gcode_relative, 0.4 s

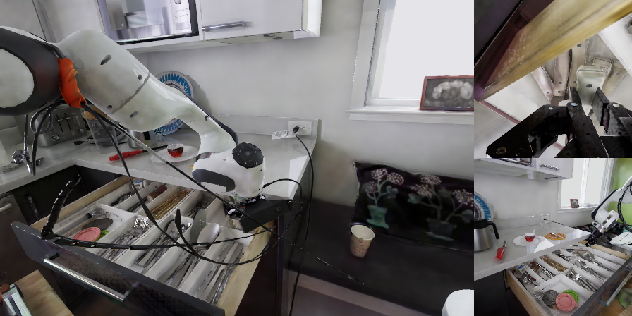R 621 -221 -77, 40 32 -86, -82 54 -18, 20. Camera 86 -599 412, 74 56 -39, 58 -81 -6

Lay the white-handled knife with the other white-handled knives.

G91 G1 X1.2 Y0.2 Z-29.7 A0.0 B-0.1 C-0.3 S0.0
